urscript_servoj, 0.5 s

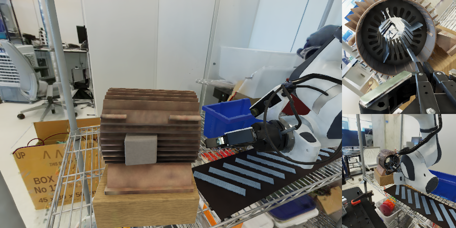R joints -4 45 2 -116 95 102 62, 565 225 139, 19 97 -16, 70 -24 -67, 8. Camera 267 423 365, 87 -27 -42, -26 -96 7
servoj([-0.0678, 0.7797, 0.0356, -2.0205, 1.6532, 1.7889, 1.0907])
rq_move(233)

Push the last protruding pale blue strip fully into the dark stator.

servoj([-0.0495, 0.7973, 0.0607, -1.9889, 1.6551, 1.7978, 1.1398])
